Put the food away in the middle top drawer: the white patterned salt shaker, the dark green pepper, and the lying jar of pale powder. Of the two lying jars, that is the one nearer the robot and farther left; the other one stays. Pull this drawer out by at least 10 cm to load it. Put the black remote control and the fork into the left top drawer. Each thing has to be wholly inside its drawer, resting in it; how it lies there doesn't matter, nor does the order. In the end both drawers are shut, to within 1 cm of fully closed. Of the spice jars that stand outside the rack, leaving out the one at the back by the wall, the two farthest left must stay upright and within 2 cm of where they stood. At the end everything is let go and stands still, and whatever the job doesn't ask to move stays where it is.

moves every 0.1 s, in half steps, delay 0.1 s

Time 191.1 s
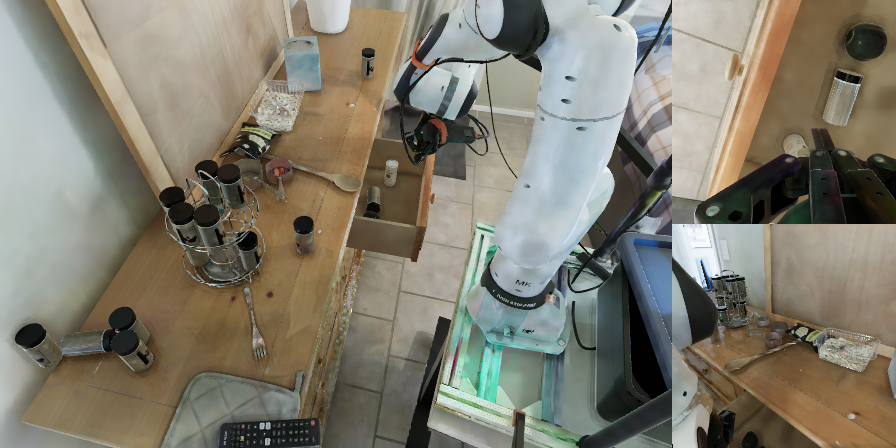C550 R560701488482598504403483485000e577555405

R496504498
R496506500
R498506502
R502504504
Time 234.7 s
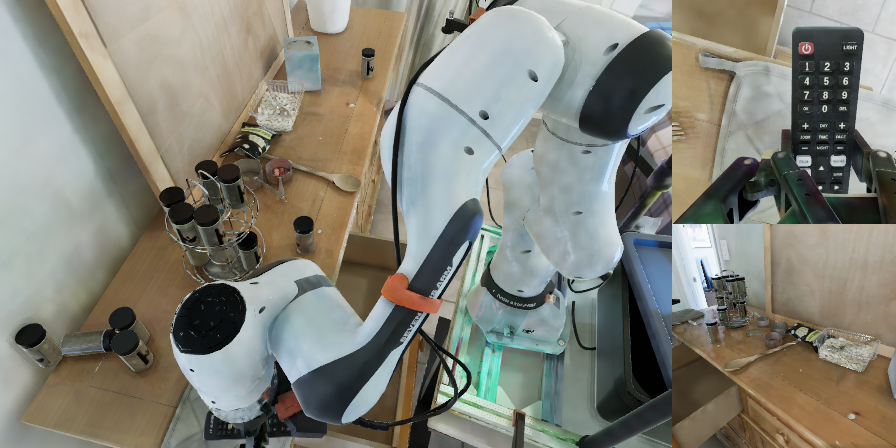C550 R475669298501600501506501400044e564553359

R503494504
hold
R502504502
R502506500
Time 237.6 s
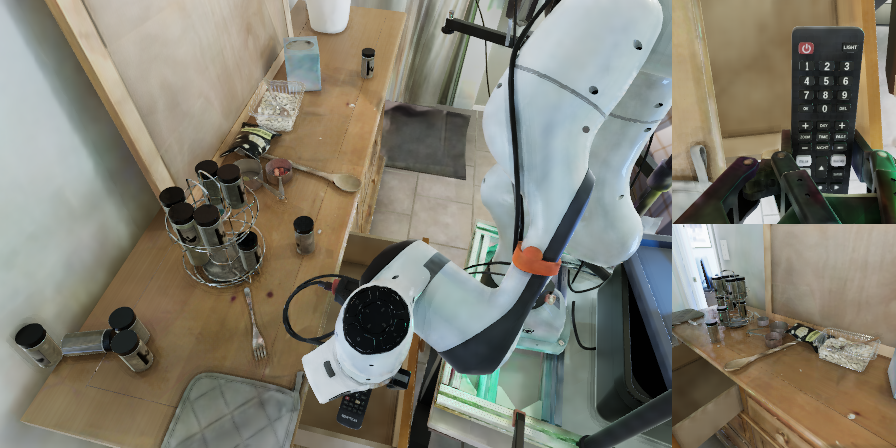C550 R515680322500598520595506469044e588546372

R484494500501492506490
R484494500501494506490
R484494500501494506490
R486494500501496506490
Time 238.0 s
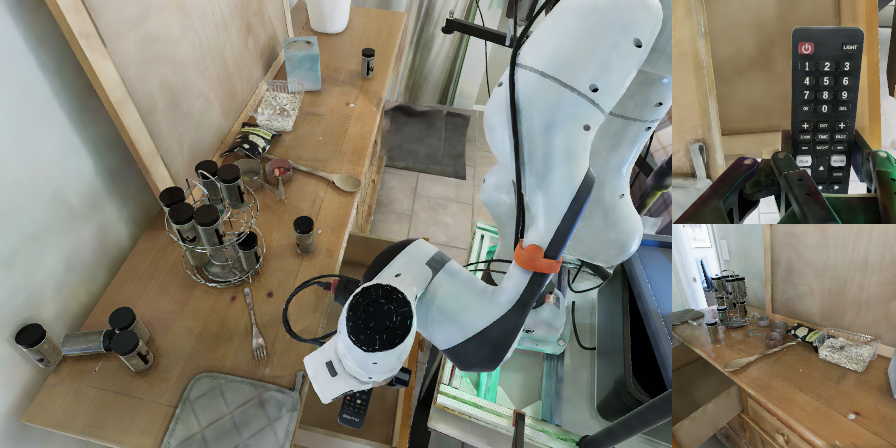C550 R514680322499598520596507472044e588546373

R490494499
R496496500
hold
hold
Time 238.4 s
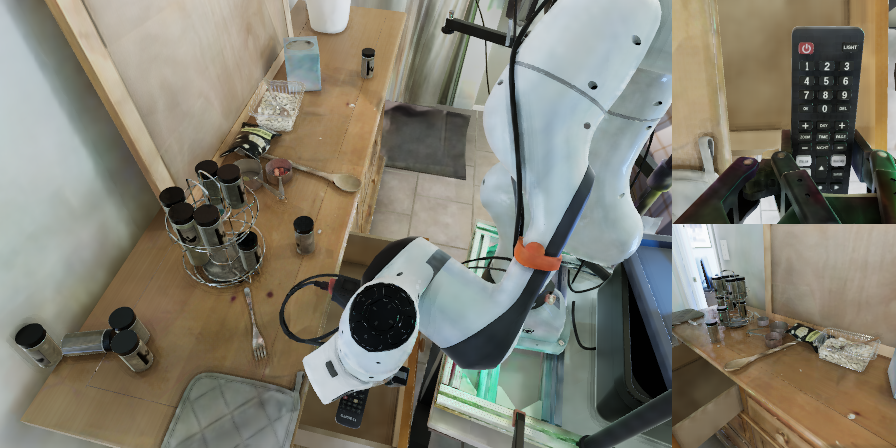C550 R513679322496598520596509473044e588546373

hold
hold
hold
hold
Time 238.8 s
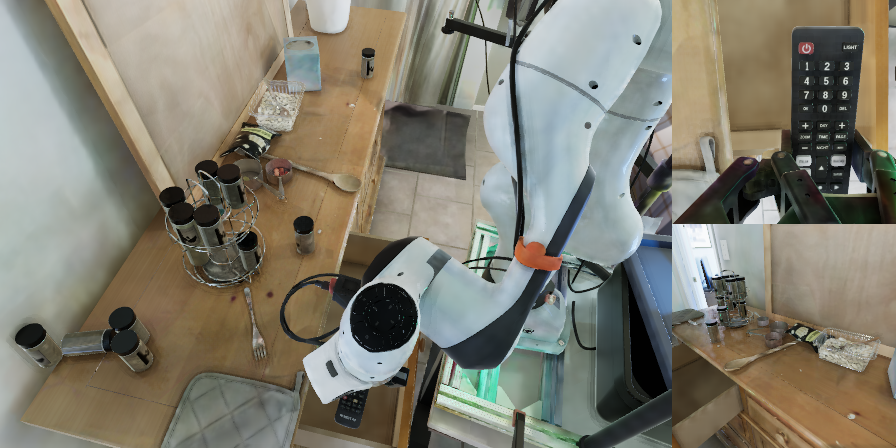C550 R513679322496598520596509473044e588546373

R503528512
R505556523
R508582535502500502490
R506570531
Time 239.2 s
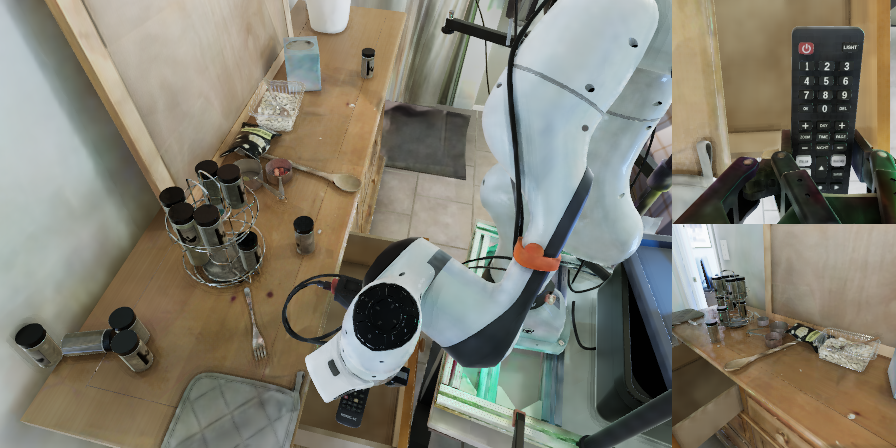C550 R514685324495598520596510473044e586546372

R504578531
R500580532502500502490
R498590536
R497600538
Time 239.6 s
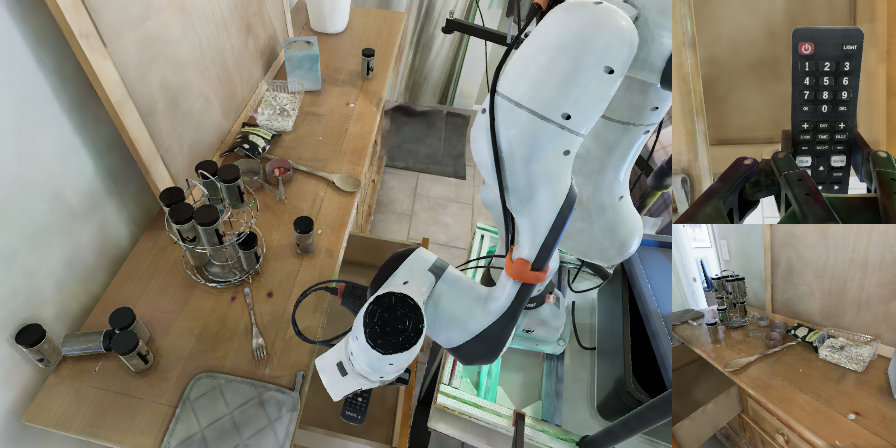C550 R515693327494598520596512473044e582547368

R497606538502500502490
R494604534
R492606531
R493608527
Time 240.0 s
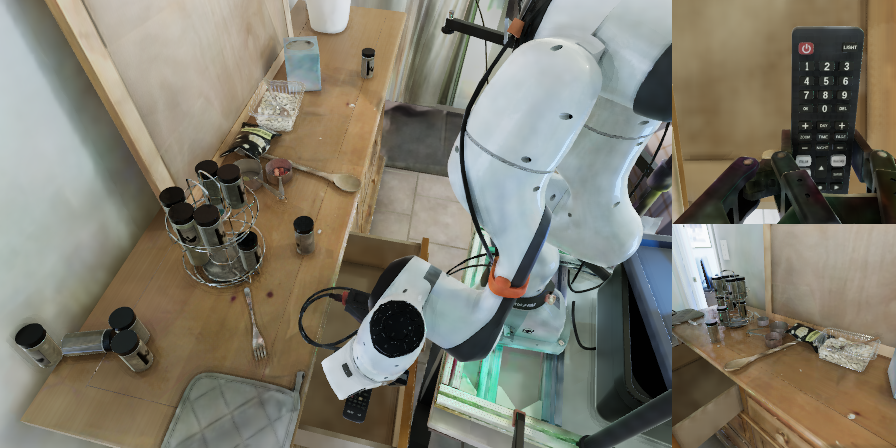C550 R516708332492598519596513474044e573551358

R489606525502502500490
R487608525502502502490
R483612524
R481606522502500502490
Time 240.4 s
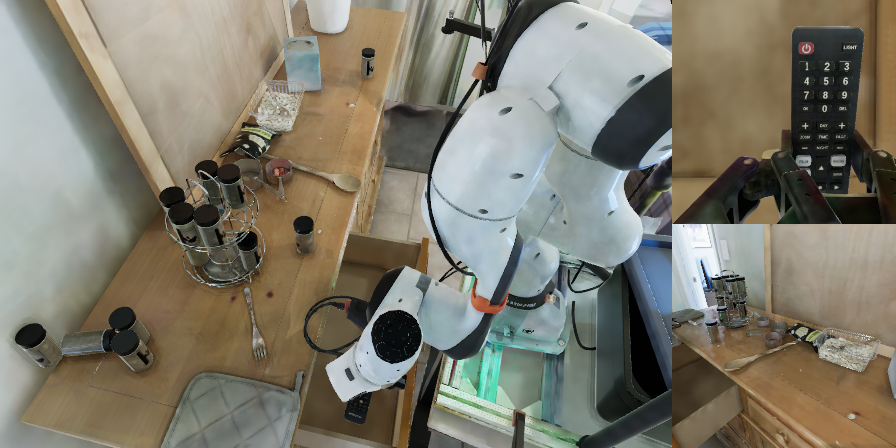C550 R517720334491598518595514473044e564556348

R478610519502500502490
R476612517502498504490
R476602517
R476600517502498504490
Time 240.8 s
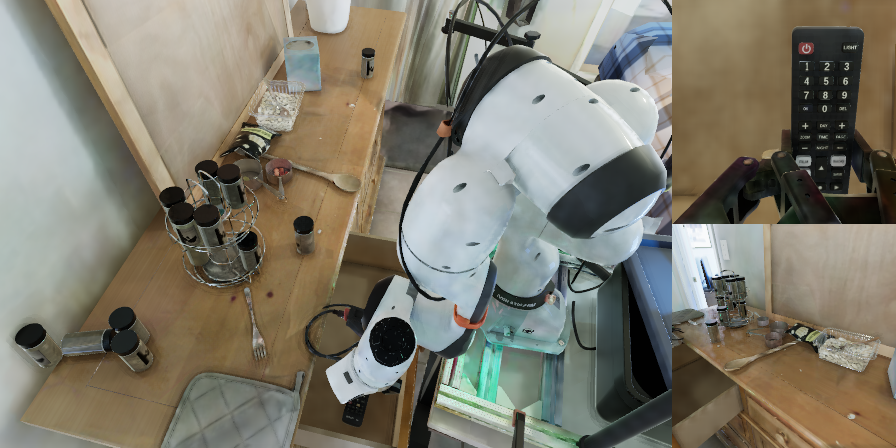C550 R515734336490598516595514473044e555568335

R474598517
R476590517500500504490
R476582517
R480568518
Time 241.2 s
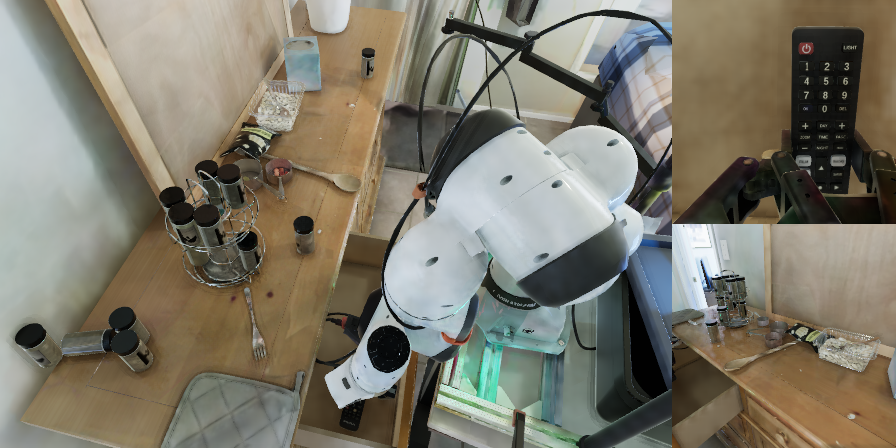C550 R514743337489598514595515473044e550578326

R482558516502500504490
R484542514
R486530512
R488522513504502502514
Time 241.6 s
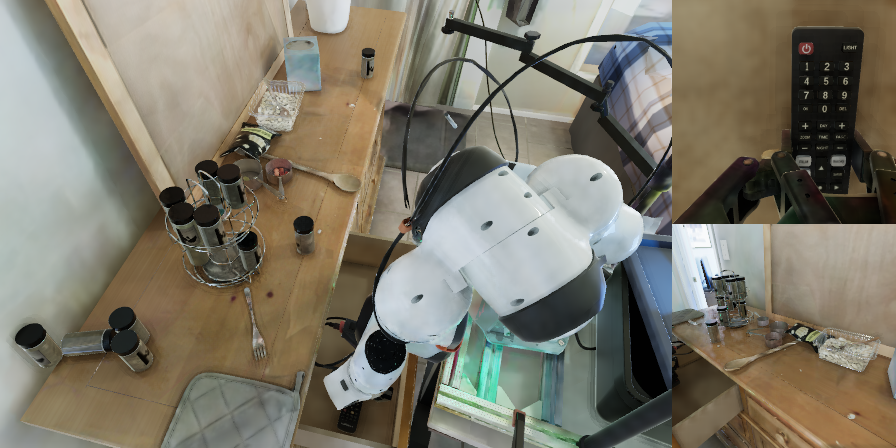C550 R513749337488598513595515474044e547585322

R489516511504502502514
R490514513504504502514
R492514513504504500508
R494514513
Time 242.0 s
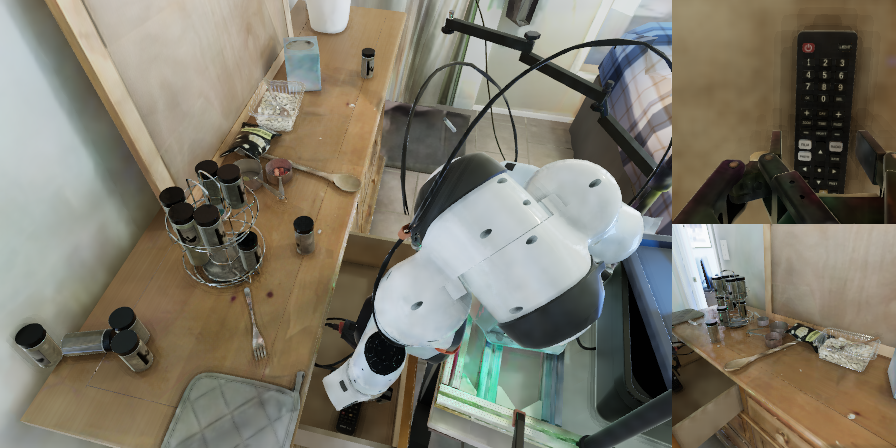C550 R512749337487598514595516473058e547586321

R497512510
R499508506
R500504502
hold
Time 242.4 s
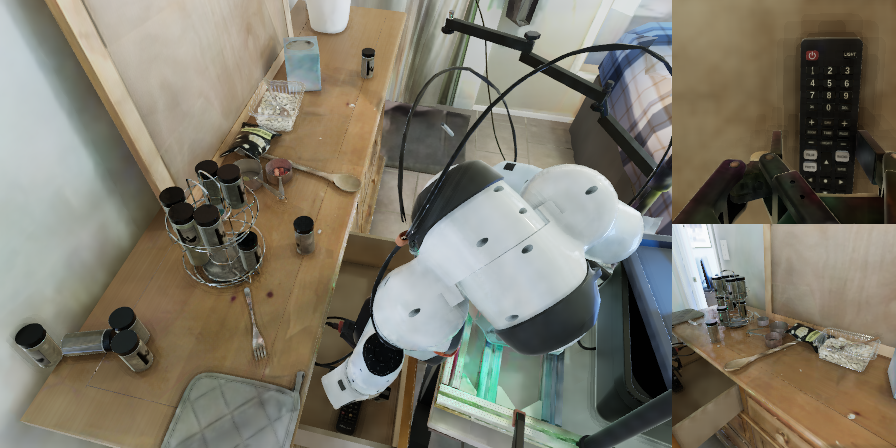C550 R511751339487598515595517473057e547588320

hold
hold
R506474497
R510448497504500497500
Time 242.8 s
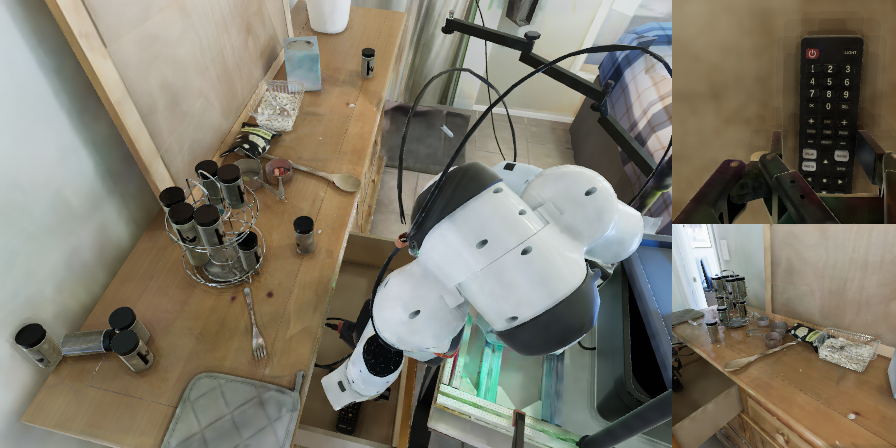C550 R511751338487598515595517473057e548585321

R513422493504500497500
R517400490505502495500
R524386489503502494500
R527380489503500492500
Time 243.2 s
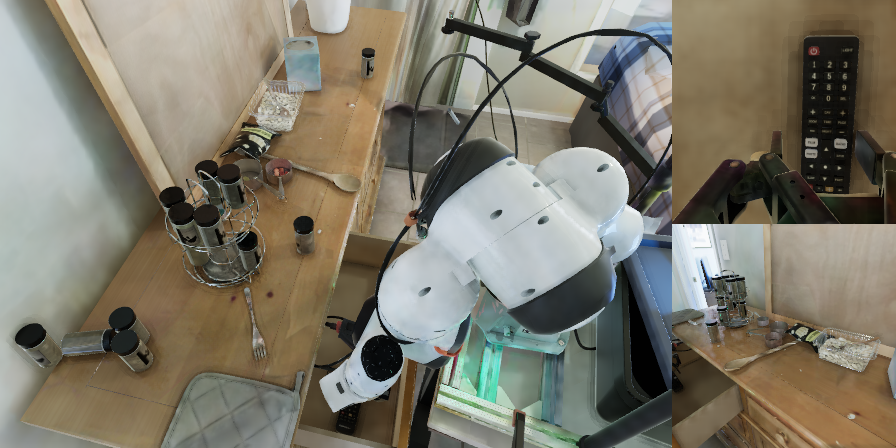C550 R511743337488597519595517473057e550578326

R527376491501500492500
R525372491501500494500
R521366490
R519362490500500496500
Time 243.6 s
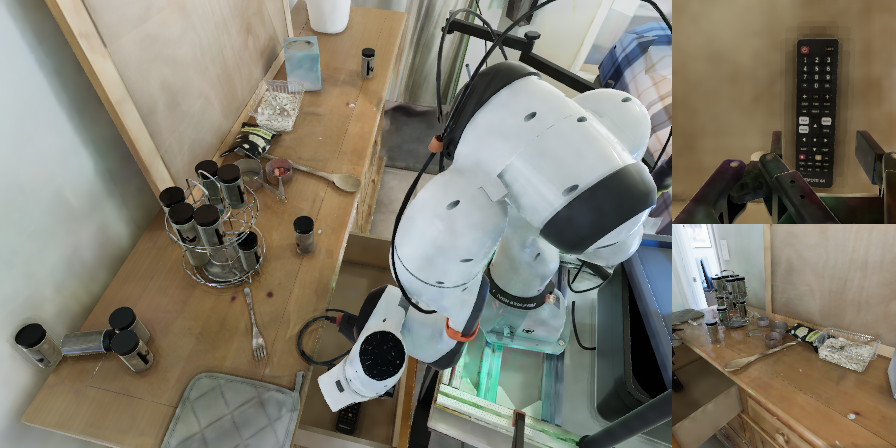C550 R512728335491597521595515474057e558563340

R520360488
R520358486497500496500
R518356482491498495500
R517356480487498494500
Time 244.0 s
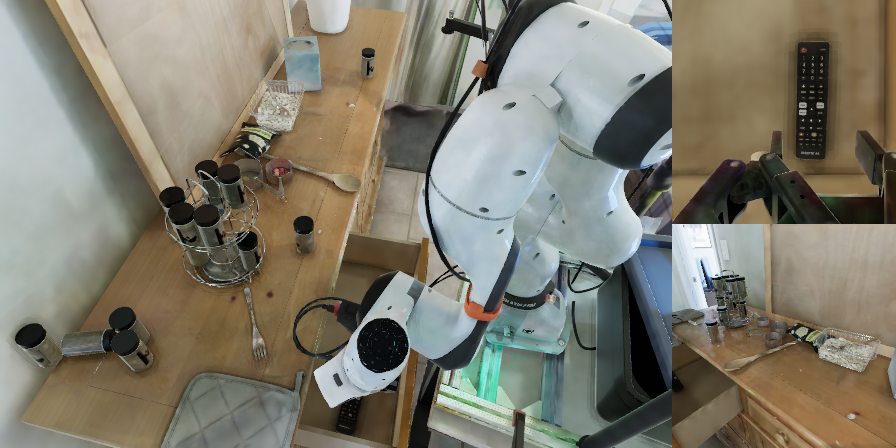C550 R513710331493597521596512474057e570552355

R515354476479496493500
R513352473473494493500
R512350471469490490500
R510350467467490490500
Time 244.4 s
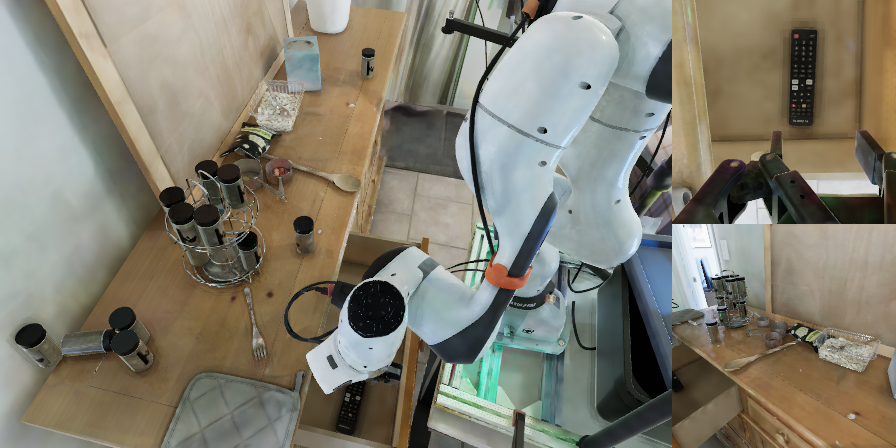C550 R512690327497599511597505476057e584547370

R509392477475492493500
R508432485482496498500
R511472493492498499500
R510494497
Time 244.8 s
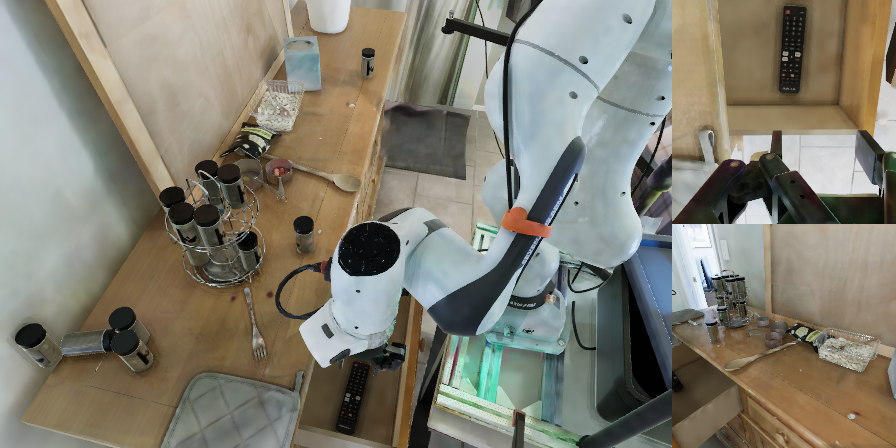C550 R512676324499600500598501479057e593546381

R510502497
R508502499
R506500499
hold
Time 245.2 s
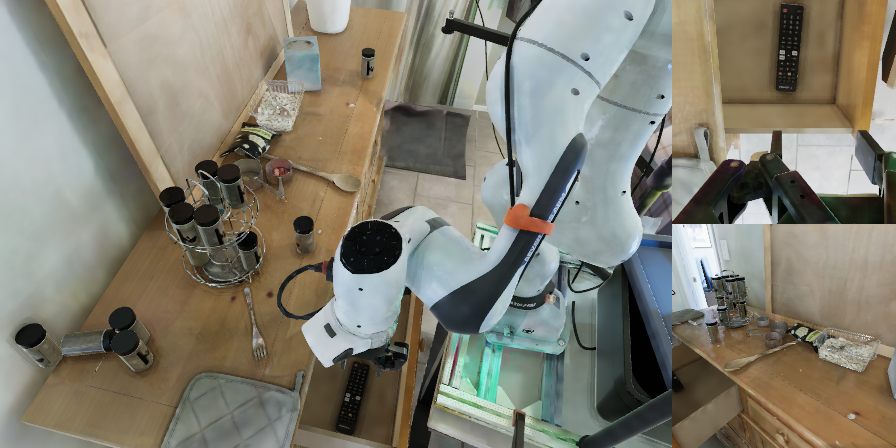C550 R513677324500600500598500480057e593547382

hold
R500496500
R500496500
hold
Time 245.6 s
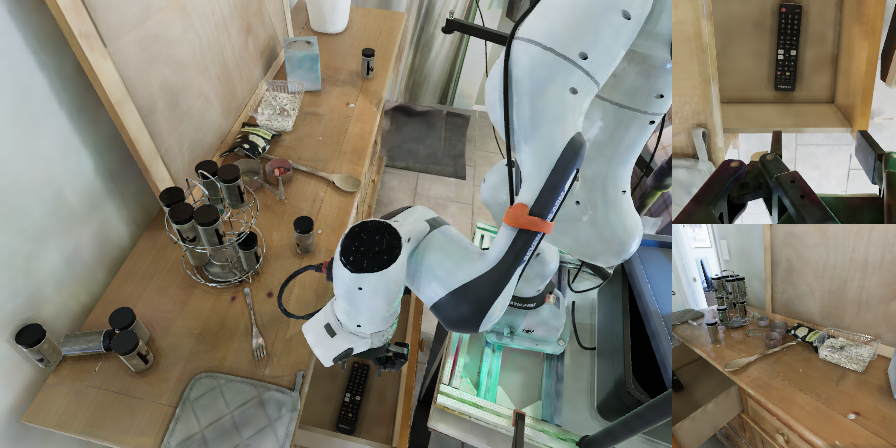C550 R513677324500600500598500479057e593547383

hold
hold
hold
hold
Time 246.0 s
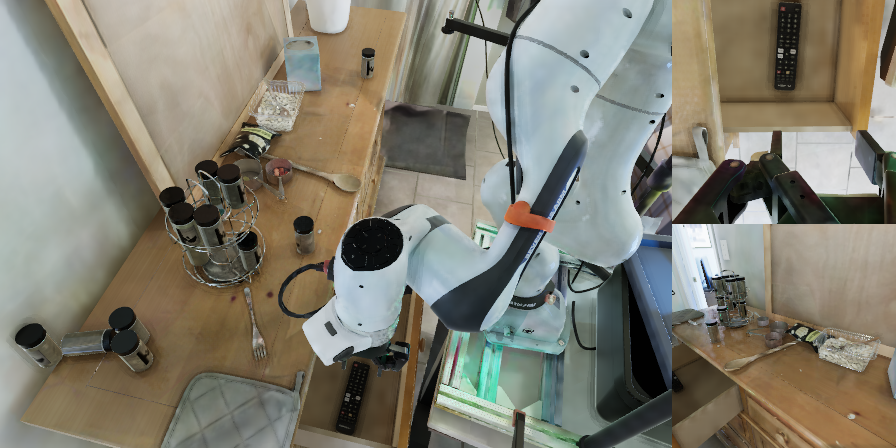C550 R514676324500600499598500479057e594547383

hold
R485498504504496502500e493500491
R445492518510484503500e477498473
R389482537521468507500e454498446
R327476564533452508500e424500414
R280476588545442508500e393506388
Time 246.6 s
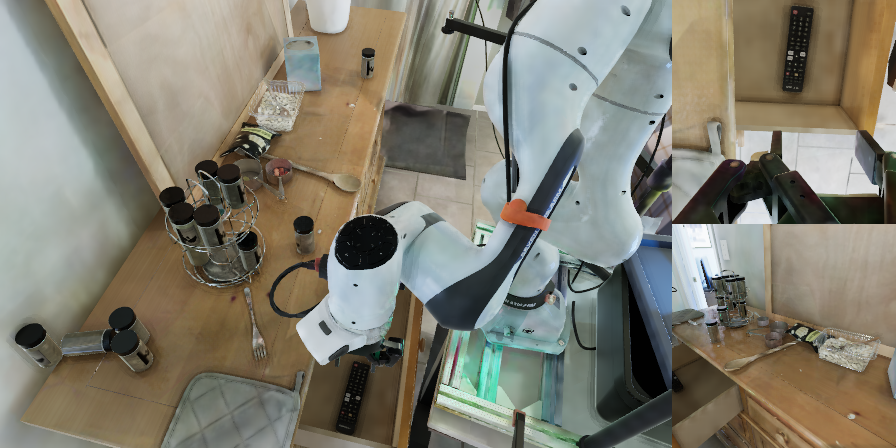C550 R505673327496600504599504489057e590547380

R260482606554438504500e370516374
R267492609559438499500e360528376
R299502597555446493500e366534389
R351512567543458491500e390534412
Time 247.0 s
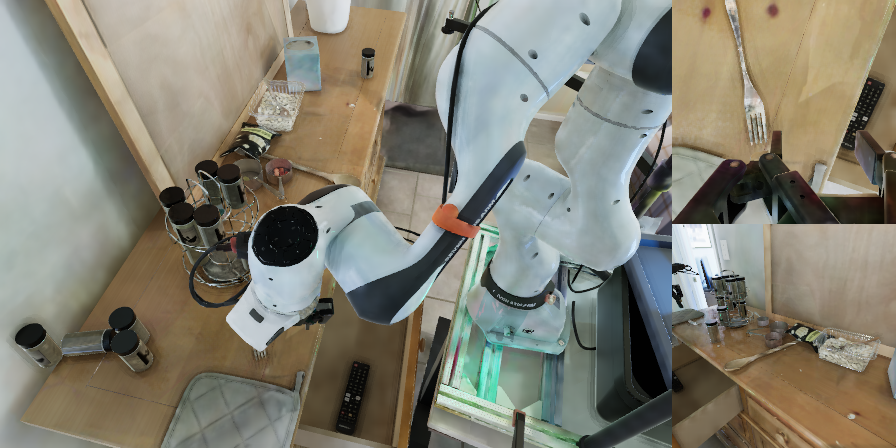C550 R475667343489596525598507518057e580548369

R405516535529472491500e421528438
R446518516517482494500
R469514508511488495500
R479510508508492497500
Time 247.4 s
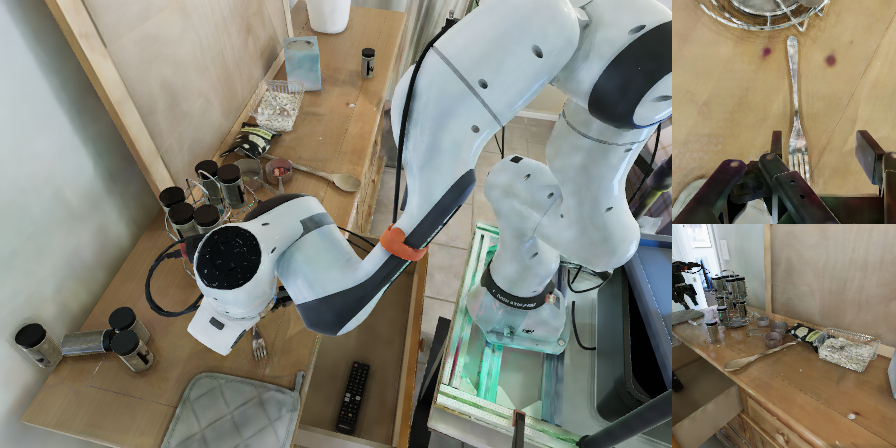C550 R465668346489594533596502527057e571550362

R483508506506492497500
R485510506506492497500
R487510505504494497500
R490510503
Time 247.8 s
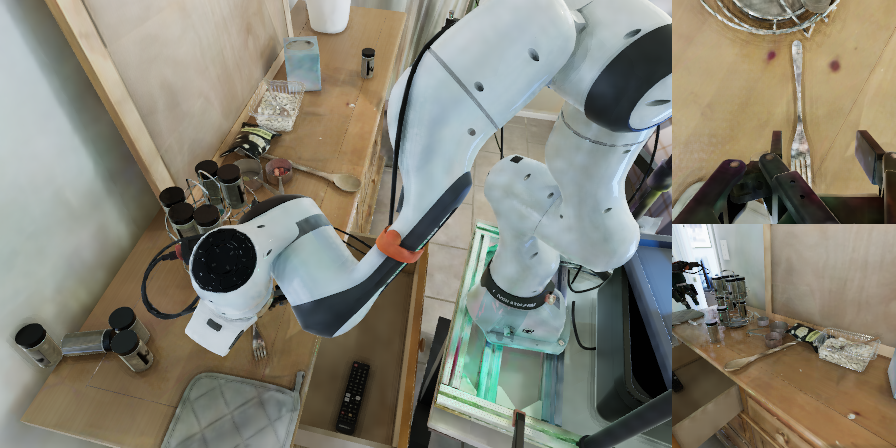C550 R464668347489593535595501530057e570551362

R494508499
R496504498
hold
R502496498
